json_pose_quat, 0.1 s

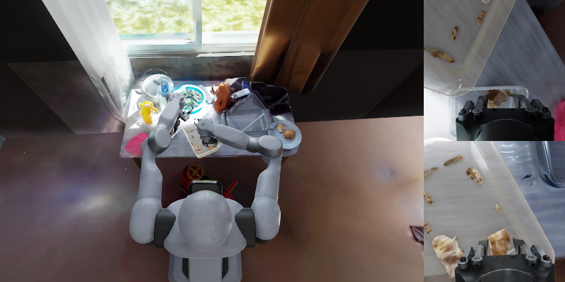R 549 -45 26, 14 -15 -98, -5 -99 14, 45. L 646 213 28, -14 21 -97, -78 58 23, 46. Camera -119 0 1317, 48 -3 -88, -2 -100 2
{"right": {"position": [0.549, -0.045, 0.026], "rotation": [0.074, 0.995, -0.022, 0.070], "gripper": 0.045}, "left": {"position": [0.646, 0.213, 0.028], "rotation": [0.015, 0.442, -0.888, -0.123], "gripper": 0.046}}

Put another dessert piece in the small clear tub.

{"right": {"position": [0.549, -0.045, 0.025]}, "left": {"position": [0.647, 0.214, 0.029], "rotation": [0.010, 0.446, -0.886, -0.125], "gripper": 0.061}}
